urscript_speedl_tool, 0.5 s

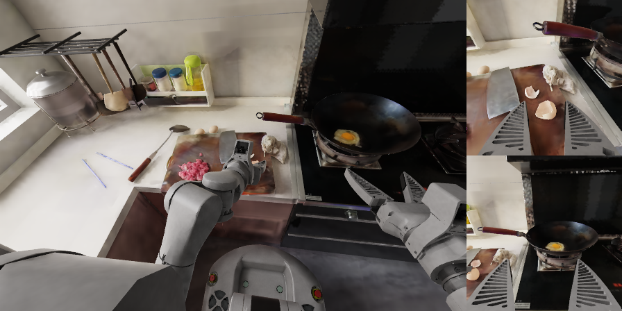R 320 422 264, 11 35 93, 99 4 -13, 119. L 25 543 423, 25 64 73, 95 -1 -32, 70. Base. Head 9 50. Camera 663, -7 76 64, 100 9 0

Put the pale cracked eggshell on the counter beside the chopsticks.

speedl(in_tool([0.000, 0.000, 0.000, 0.00, 0.00, 0.00]), a=5) # right
rq_move(2) # right
speedl(in_tool([-0.004, 0.007, 0.018, 0.01, -0.01, 0.01]), a=5) # left
rq_move(106) # left
set_base([0.000, 0.000, 0.000])
set_head([0.00, 0.00])
